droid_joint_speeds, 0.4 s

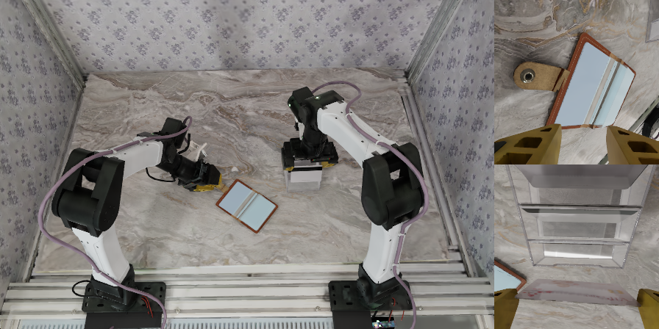R joints 23 109 89 -71 -1 18, 324 -165 106, -3 1 -100, 9 -100 -1, 84. L joints -20 106 61 -36 44 -15, 287 89 61, -10 -70 -71, -9 -70 71, 29. Camera -166 -7 970, 50 0 -87, 0 -100 -1

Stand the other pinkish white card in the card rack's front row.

[-0.01, -0.08, -0.18, 0.18, 0.01, -0.02, 0.13, 0.00, 0.00, 0.00, 0.00, 0.00, 0.00, 0.70]
